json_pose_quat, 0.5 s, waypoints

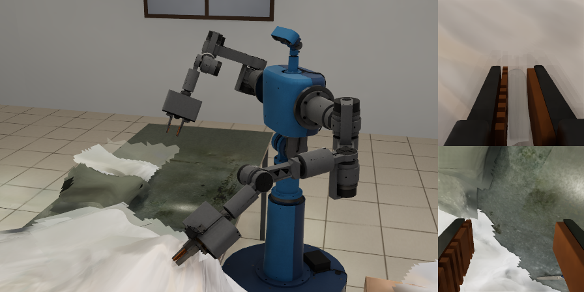R 476 -75 284, 42 15 -90, -90 24 -38, 36. L 674 703 217, 84 16 -52, 28 -95 15, 8. Camera 947 1737 904, -32 -88 -34, -94 34 0
{"right": {"position": [0.476, -0.075, 0.284], "rotation": [0.216, -0.612, 0.757, -0.074], "gripper": 0.036}, "left": {"position": [0.674, 0.703, 0.217], "rotation": [0.002, -0.857, -0.161, -0.490], "gripper": 0.008}}

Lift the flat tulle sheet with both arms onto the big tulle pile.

{"right": {"position": [0.473, -0.081, 0.294], "rotation": [0.214, -0.611, 0.759, -0.074], "gripper": 0.035}, "left": {"position": [0.669, 0.705, 0.203], "rotation": [0.001, -0.858, -0.168, -0.486], "gripper": 0.000}}
